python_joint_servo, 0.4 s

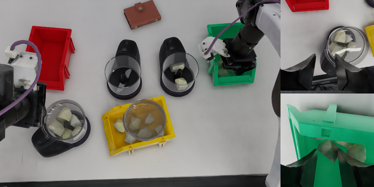R joints 3 132 107 -75 -14 -98, 407 -274 26, -17 23 -96, 98 18 -13, 42. L joints -11 55 52 -49 0 -1, 230 263 171, 57 -10 -81, -18 -98 0, 40. Camera -1 13 868, 36 0 -93, -1 -100 0
right.servo_j([0.054, 2.305, 1.862, -1.302, -0.246, -1.709])
right.gripper.move(0.042)
left.servo_j([-0.197, 0.962, 0.911, -0.863, 0.001, -0.013])
left.gripper.move(0.040)

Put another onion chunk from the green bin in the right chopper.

right.servo_j([0.056, 2.312, 1.864, -1.296, -0.246, -1.707])
right.gripper.move(0.033)
